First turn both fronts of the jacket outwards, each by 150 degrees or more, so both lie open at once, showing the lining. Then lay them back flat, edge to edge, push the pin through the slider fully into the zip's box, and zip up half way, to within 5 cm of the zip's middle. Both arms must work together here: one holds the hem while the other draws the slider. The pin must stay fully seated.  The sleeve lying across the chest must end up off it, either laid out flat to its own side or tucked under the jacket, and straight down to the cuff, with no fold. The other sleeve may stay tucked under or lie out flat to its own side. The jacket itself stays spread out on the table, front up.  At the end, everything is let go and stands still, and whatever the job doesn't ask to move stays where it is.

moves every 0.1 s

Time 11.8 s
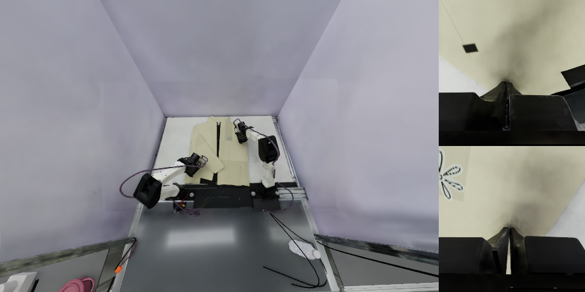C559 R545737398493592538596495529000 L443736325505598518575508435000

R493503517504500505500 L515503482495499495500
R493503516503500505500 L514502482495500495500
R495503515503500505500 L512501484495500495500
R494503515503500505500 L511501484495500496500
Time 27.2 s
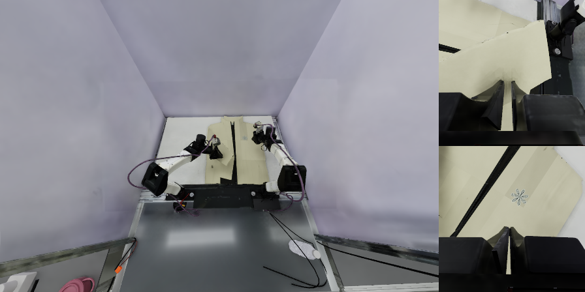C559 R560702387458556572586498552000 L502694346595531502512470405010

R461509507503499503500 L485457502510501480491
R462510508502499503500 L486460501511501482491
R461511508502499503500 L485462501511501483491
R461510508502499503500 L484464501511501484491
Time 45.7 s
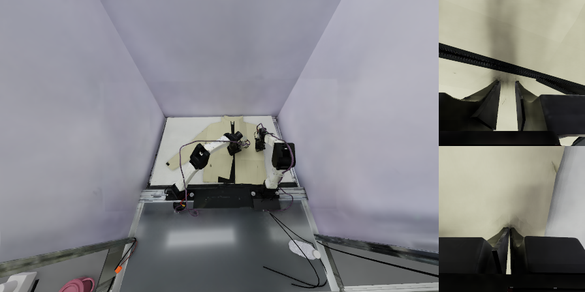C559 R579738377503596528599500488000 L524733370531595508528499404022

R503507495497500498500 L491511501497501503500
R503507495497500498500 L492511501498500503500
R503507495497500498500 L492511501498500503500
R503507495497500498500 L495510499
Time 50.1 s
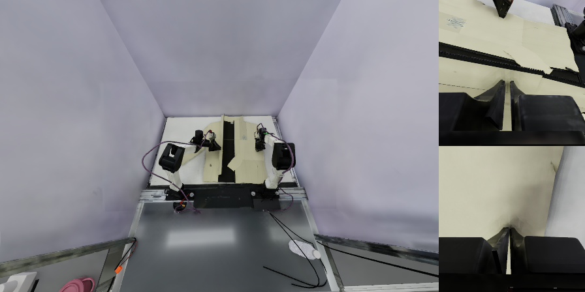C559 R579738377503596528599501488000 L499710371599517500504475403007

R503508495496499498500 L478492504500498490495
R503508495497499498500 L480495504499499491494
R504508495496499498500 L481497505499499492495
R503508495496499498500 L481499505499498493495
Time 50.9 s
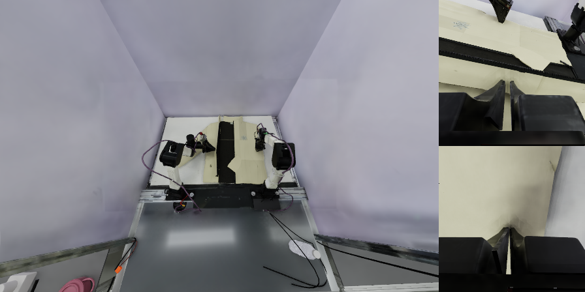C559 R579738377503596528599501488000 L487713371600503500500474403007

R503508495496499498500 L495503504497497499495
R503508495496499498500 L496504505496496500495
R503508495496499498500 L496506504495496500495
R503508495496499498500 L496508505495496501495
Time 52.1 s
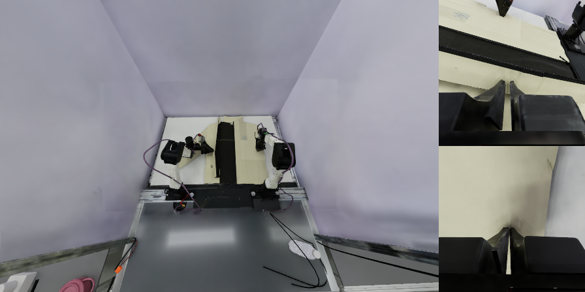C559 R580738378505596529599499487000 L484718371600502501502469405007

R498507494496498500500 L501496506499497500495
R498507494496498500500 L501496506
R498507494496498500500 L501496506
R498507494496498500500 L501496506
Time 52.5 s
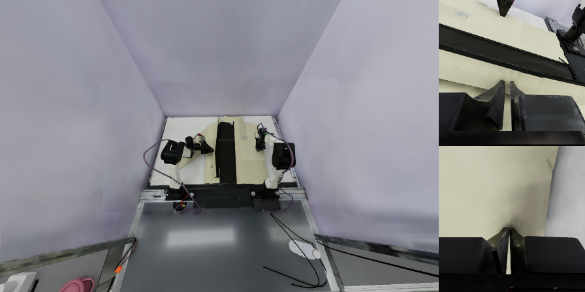C559 R580738378505596529599499487000 L484718371600502502503467406007

R498507494496498500500 L501496505
R498507494496498501500 L500496505
R498507494496498500500 L500496505
R498507494496498500500 L500496505
R498507494496498500500 L500496504
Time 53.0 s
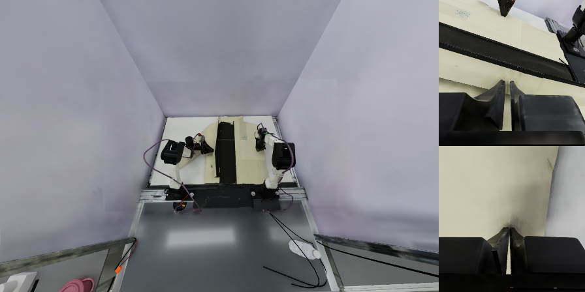C559 R580738378505596529599499487000 L484718371600503503504466406007

R498507494496498501500 L500496504
R498507494496498501500 L500496504
R498507494496498501500 L500496504
R498507494496498501500 L501496503
R498507494496498501500 L501496502
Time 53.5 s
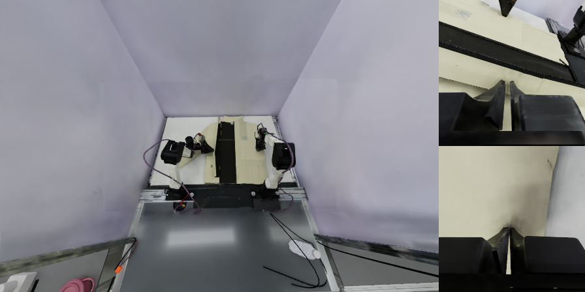C559 R580738378505596529599498487000 L484718372600503504504466406007

R498507494496498501500 L500497502
R498507494496498501500 L500497502
R498507494496498501500 L500497501
R498507494496498501500 L501497501
R497507494496498501500 L500497501
R498507494496498501500 L500497501
R498507494496498501500 L500498500502501500517
R498507494496498501500 L500498499502501500517
R498507493496498501500 L496508499500500502515
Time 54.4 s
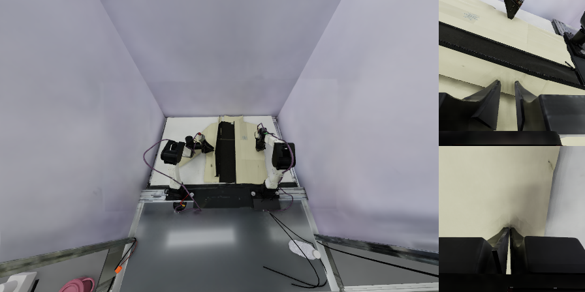C559 R580738378505596529599499487000 L485717374600503508508469405022

R498507493496498501500 L492519493496501504500
R498506492495498501500 L480527492499495513500
R498506491495498501500 L469530493502489522500
R498503489494498501500 L458525491504485527500
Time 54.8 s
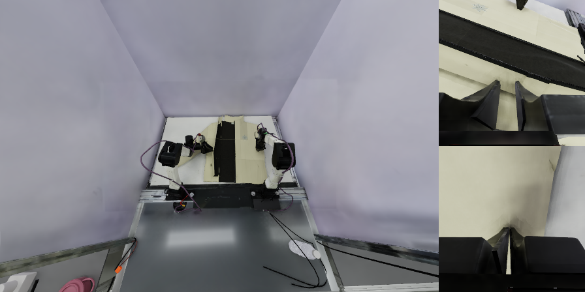C559 R580738378505596529599499486000 L481720377598514517520478405023

R498499488493498501500 L451525489504483528500
R498494488493498501500 L450530483499482526500
R498488488492498501500 L453536478494482523500
R498482491494500500500 L455534472487481519500
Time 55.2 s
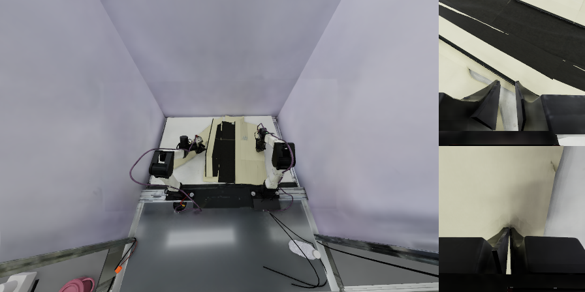C559 R580738375505597524599498487000 L466721378584536542545498411023

R497476498497502500500 L457528470484479516500
R493472505502510499500 L457522466478475512478
R489470510506517498500 L458521461474473510478
R482472509508524497524 L458520458472471508486
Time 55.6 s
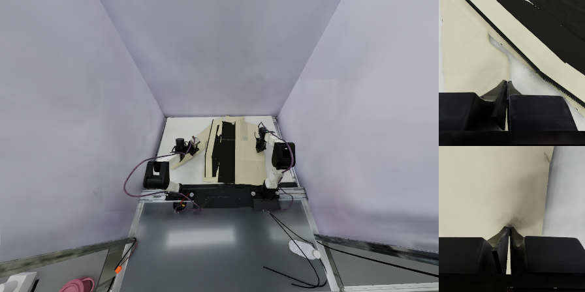C559 R579735374508598520597496477001 L452720375563552559567503426000

R474471507510528496524 L458521456471470506500
R469470505511530496521 L459522456472469506500
R467470502511530495500 L460521457473469505500
R468473499510530495500 L464521459474469504500
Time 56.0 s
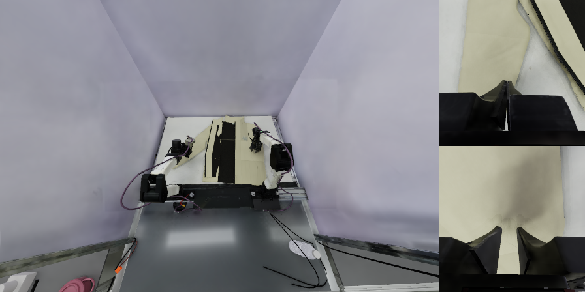C559 R570733373518596521588494454024 L439718368536565566586504449000

R468475497509530495500 L466518462476470503500
R468474497510530495500 L469518467477470499500
R469473498510530495500 L471517471478471495500
R469473497510530495500 L470519474479470493500
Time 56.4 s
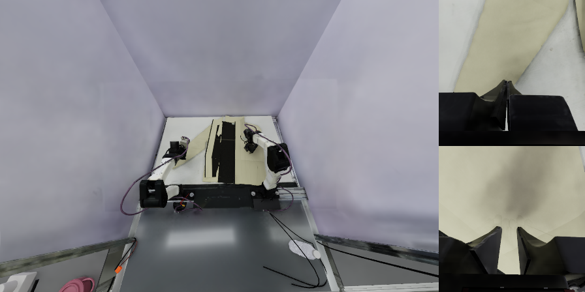C559 R559730370527594520574493433024 L427720361512577563597505475000

R469475496509530495500 L470522474479469492500
R470478494508529494500 L471525473478469492500
R470482493506529494500 L472527473478468492500
R472485494506526494500 L476527478480470492500
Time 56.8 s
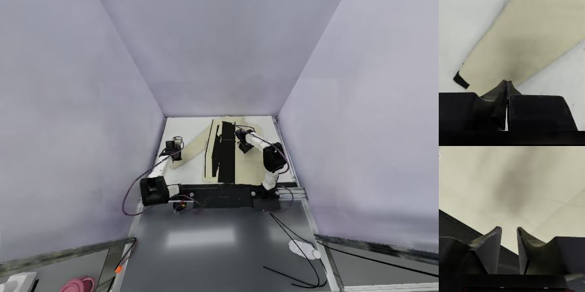C559 R547727369534592518555496416024 L414723356494585553600504504000

R473486496506523495500 L480526484483472492500
R479488499505515497500 L489525493489483492500
R483490502504507498500 L496525499495493492500
R491493502503504498500 L503527499498497491500
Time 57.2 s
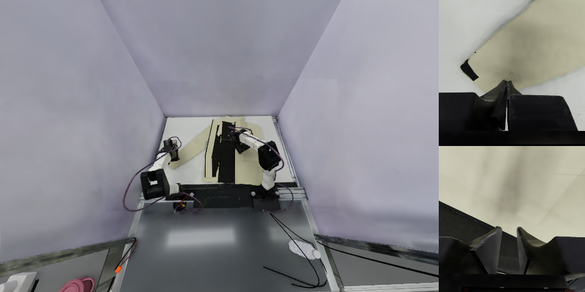C559 R540727369538591515542498409024 L408726355485588545598506520000

R495494503502503498500 L507528500499498491500
R498496501501503498500 L511536491495499490500
R499496501501502498500 L515542483491500489500
R499493500 L515536483492500490500
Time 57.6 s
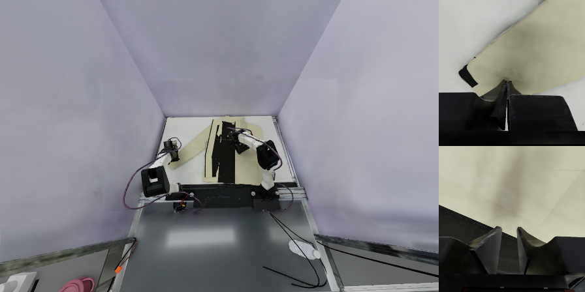C559 R539729369539591514538498408024 L407731356485588544597506522000

R499491500 L515528485493500490500
R499491500 L514520489495500490500
R499491500 L513518490496500490500
R499491500 L514519489495500490500
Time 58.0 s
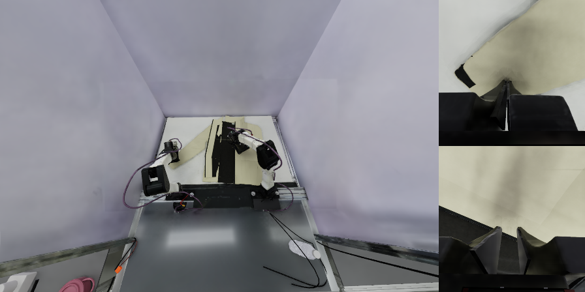C559 R539729369539591514538498407024 L407733355485589544597506522000

R499491500 L514519489495500490500
R499492500 L513517489495500491500
R499494500 L511512493497500492500
R500496500 L511509494498500493500
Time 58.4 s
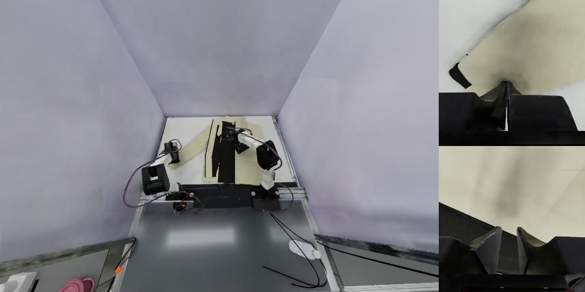C559 R539728369540591514539498408024 L407735354487590542598504522000

R500497500 L511509494497500494500
R500498501 L511509494497500494500
L510509494497500494500
L510509494497500494500
L511509494497500494500
R496505501502503502500 L511509494497500494500
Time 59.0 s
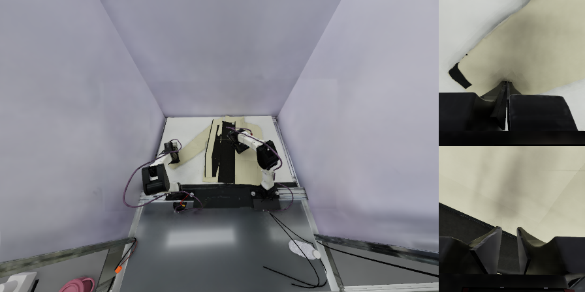C559 R539727369540590514539497408024 L407735354487590542598504522000

R493512501504505503500 L511509494497500494500
R493512500504505503500 L510509494497500494500
R494516497503504502500 L510509494497500494500
R496517494 L511509494497500494500
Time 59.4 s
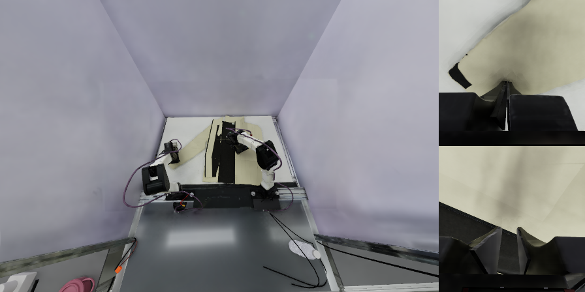C559 R537729369540590516535501406024 L407735354487590542598504522000

R498518493500502501500 L510509494497500494500
R499515494 L510509494497500494500
R499514496499500500500 L511509494497500494500
R500515497 L511509494497500494500
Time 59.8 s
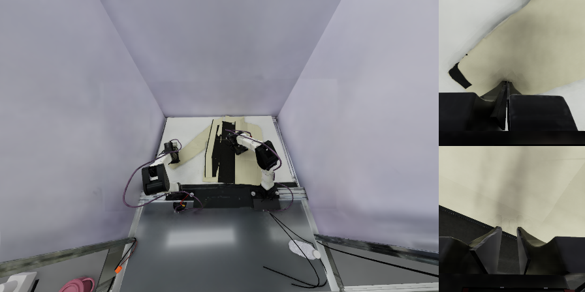C559 R537731368540590516534501406024 L407735354487590542598504522000

R500514496 L510509494497500494500
R502517494498499499500 L510509494497500494500
R503518493497499499500 L511509494497500494500
R503517493497499499500 L511509494497500494500
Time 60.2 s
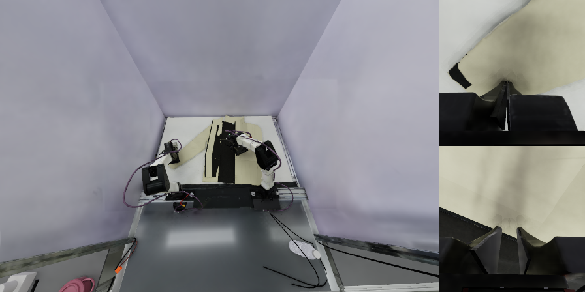C559 R537733368540590516534501406024 L407735354487590542598504522000

R502515495497499499500 L510509494497500494500
R502513495 L510509494497500494500
R501513496 L510509494497500494500
R502513496 L511509494497500494500
R501513496 L511509494497500494500
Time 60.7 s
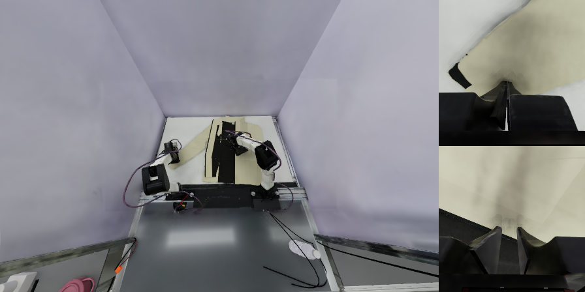C559 R537734367540590515534501406024 L407735354487590542598504522000

R502512495 L510509494497500494500
R501509496 L510509494497500494500
R500504498 L510509494497500494500
R499502499 L510509494497500494500
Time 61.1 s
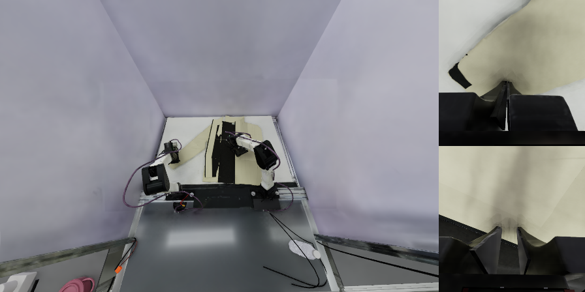C559 R538736367541590514535499406024 L407735354487590542597504522000

R499502499 L510509494497500494500
R499502499499500501476 L510509494497500494500
R499502499499500501476 L510509494497500494500
R500502497499500500485 L511509494497500494500
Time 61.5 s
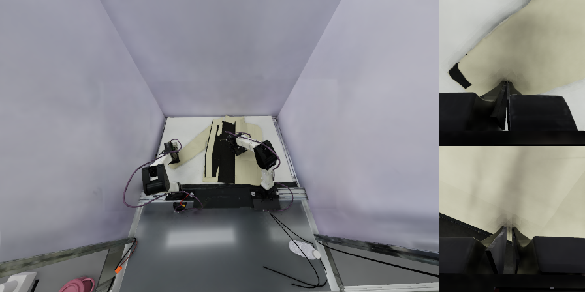C559 R538736367540590515535500406007 L407735354487590542597503522000

R501502496498500500494 L510509494497500494500
R501502496498500500494 L510509494497500494500
R501502496498500500494 L510509494497501494500
R501502496 L510509494497500494500
R501502496 L510509494497500494500
R501502496 L510509494497501494500
R501502496 L510509494497500494500
R501502496 L510509494497500494500
R501502497 L510509494497500494500
R501502496 L510509494497501494500
R501502497 L510509494497501494500
R501498496497500499494 L510509494497501495500
R502494495496500499494 L510509494497500495500
R497490498497499503494 L510509494497500495500
R492487502498498507494 L510509494497500495500
R490482503499496515494 L510509494497501495500
R487477505501495523494 L510509494497501495500
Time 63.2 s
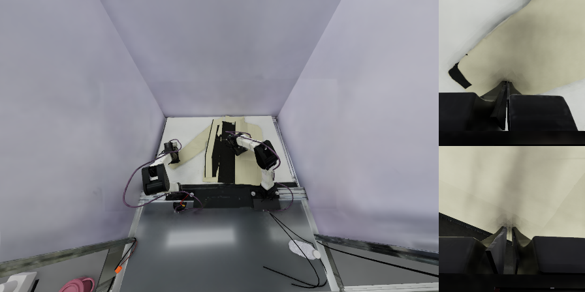C559 R538736367537592514536500407007 L407735354487590542597503522000

R489472503503495528494 L510509494497500495500
R491467501504496530494 L510509494497501495500
R494463500504495530494 L510509493497501495500
R498462499503495529494 L510509493497501495500
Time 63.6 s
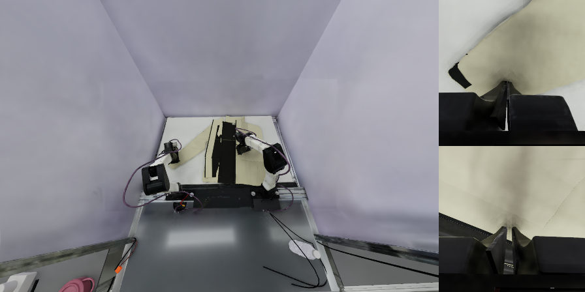C559 R538730367514598515535509407007 L407735354487590542597503522000

R500463499503494529494 L510509493497501495500
R502462498504494528494 L510509493497501495500
R505464497504494528494 L510509493497501495500
R507464497505494527494 L510509493497501495500
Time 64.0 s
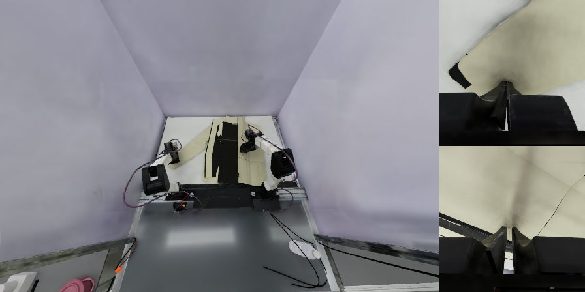C559 R542723366489598516531519407007 L407735354487590542597503522000

R509466496505494527494 L510509493497501495500
R511468496506494526494 L510509493497501495500
R514470495506494526494 L510509493497501495500
R516471495506494526494 L510509493497501495500
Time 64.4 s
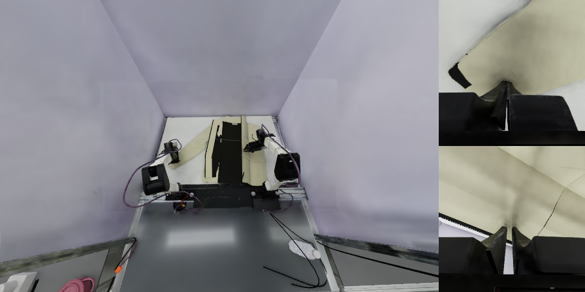C559 R548717366467593518526527407007 L407735354487590542597503522000

R518474495507494525494 L510509493497501495500
R521476495507494524494 L510509493497501495500
R523480495507495523494 L510509493497501495500
R523483495507495522494 L510509493497501495500
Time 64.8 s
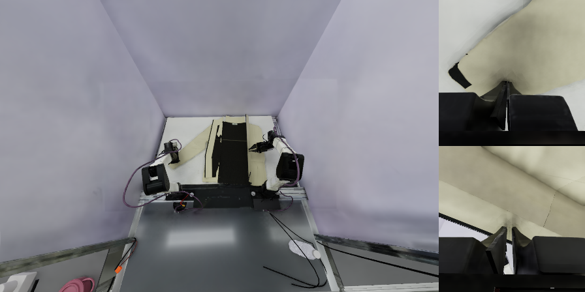C559 R557714365449584520520534408007 L407735354487590542597503522000

R523488496506496521494 L510509493497501495500
R523491497506497520494 L510509493497501495500
R524495498506497517494 L510509493497501495500
R525499499505498515494 L510509493497501495500
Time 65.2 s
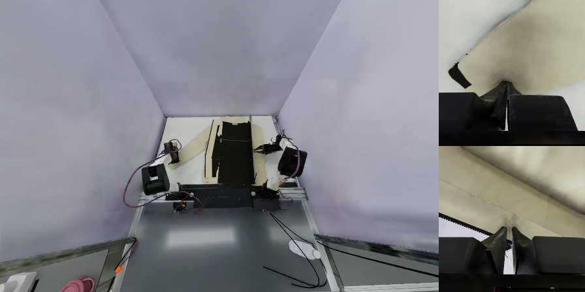C559 R566716364435573522513538409007 L407735354487590542597503522000

R525505501503500511494 L510509493497501495500
R525510503500503508494 L510509493497501495500
R517504504500502504494 L510509493497501495500
R509496505500502503494 L510509492497501495500
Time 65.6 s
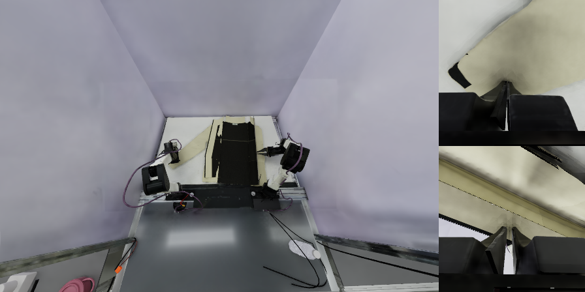C559 R573722363431569522509538408007 L407735354487590543597503522000

R503489506 L511509492496501494500
R502487507 L510509492496501495500
R502487507 L510509492496501495500
R501487507 L510509492496501495500
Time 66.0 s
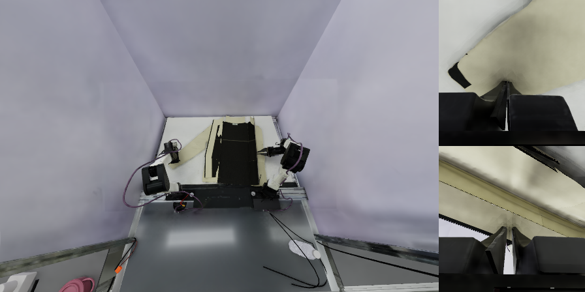C559 R573721363431569521509537408007 L407735354487590543597503522000

R501488506 L510509492496501495500
R501490506 L510509492496500495500
R501492506503501501494 L510509492496501495500
R501494506503501500494 L510509492496501495500
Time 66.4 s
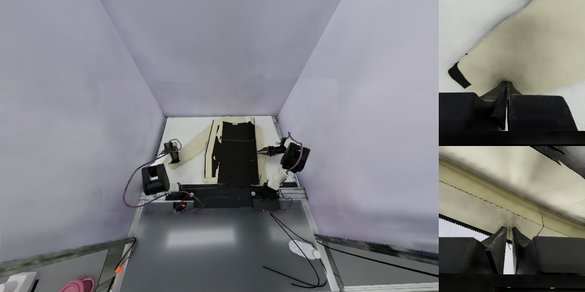C559 R573720363430568521508537407007 L407735354488589543597503522000

R501496505503501500494 L510509492496501495500
R502497505503501500494 L510509491496501495500
R501497504 L510509491496501495500
R502498504 L510509491496501495500
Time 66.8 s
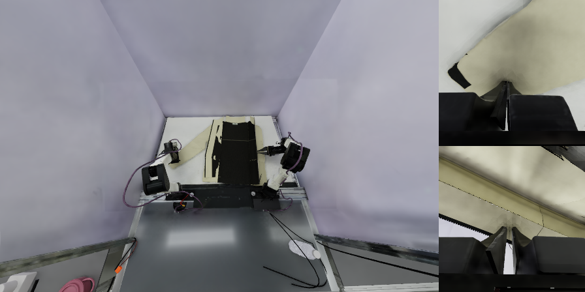C559 R573719364429567521508537408007 L408735355488589543598502522000

R502499503 L509509491496500495500
R502499503 L509509491496500495500
R501499502 L509509491496500495500
R501499502 L509509490495500496500
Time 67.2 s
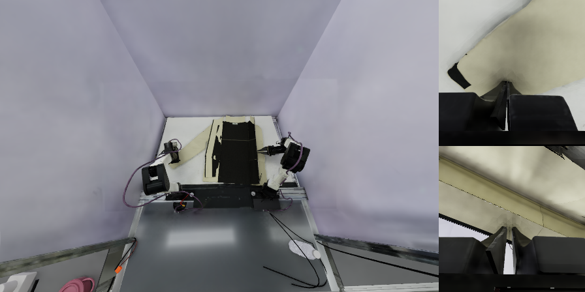C559 R573719364429567522507538408007 L408735355489589543598502522000

L508509490495500496500
L508509490495501496500
L508509490495501496500
L508509490495501496500
L508509490495501496500
L508509490495501496500
L508509490495501496500
R500500499500499500519 L508509490495501496500
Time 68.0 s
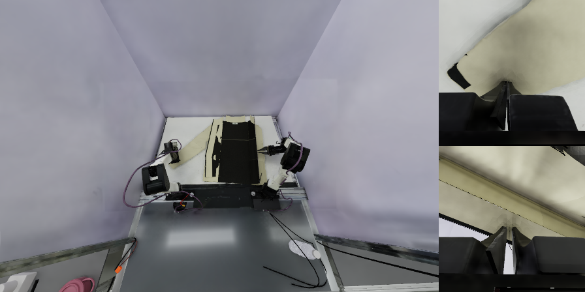C559 R573719365430567523507539408007 L408735355489589544597501522000

R500500498500499500519 L508509490495501496500
R501503490496497498517 L508509490495501496500
R502507480491495497500 L508509490495501496500
R509509469482485488500 L508509490495501496500
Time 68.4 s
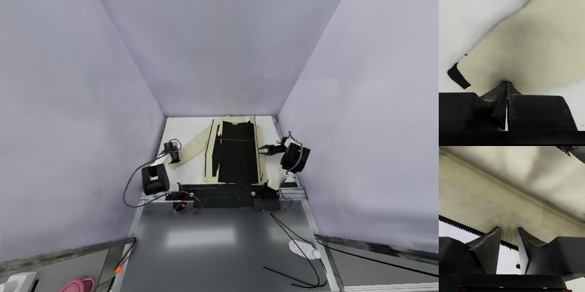C559 R574718365431568523509540409025 L408735355489589544597501522000

R517510460474475479500 L508509490495501496500
R527510463470469473500 L508509490495501496500
R530513463467467471500 L508509490495501496500
R531517468470465471500 L508509490495501496500
